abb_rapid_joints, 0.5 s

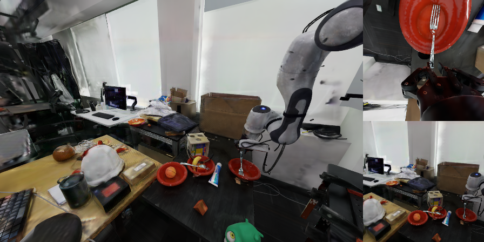R joints -2 52 -23 -118 -52 187 97, 535 -206 99, 18 -25 -95, 86 50 3, 33. Camera 324 527 565, 70 -62 -36, -66 -75 1
MoveAbsJ [-1.7,52.5,-23.0,-118.0,-51.6,186.7,97.0], vmax, fine, tool0;
g_MoveTo 32.7;

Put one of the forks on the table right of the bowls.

MoveAbsJ [-2.4,59.3,-23.8,-112.6,-50.7,190.3,98.6], vmax, fine, tool0;
